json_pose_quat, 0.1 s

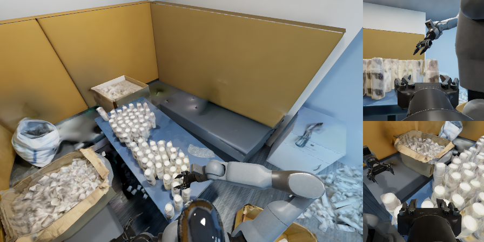R 314 88 212, 6 69 -72, 100 -7 1, 53. L 138 256 128, 61 -79 10, -79 -61 0, 82. Camera -43 57 1143, 68 -1 -73, 0 -100 0
{"right": {"position": [0.314, 0.088, 0.212], "rotation": [0.250, -0.678, -0.633, -0.278], "gripper": 0.053}, "left": {"position": [0.138, 0.256, 0.128], "rotation": [0.326, 0.604, -0.295, 0.665], "gripper": 0.082}}

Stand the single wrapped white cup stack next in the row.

{"right": {"position": [0.324, 0.121, 0.212], "rotation": [0.245, -0.704, -0.596, -0.299], "gripper": 0.054}, "left": {"position": [0.137, 0.256, 0.128], "rotation": [0.326, 0.604, -0.296, 0.664]}}
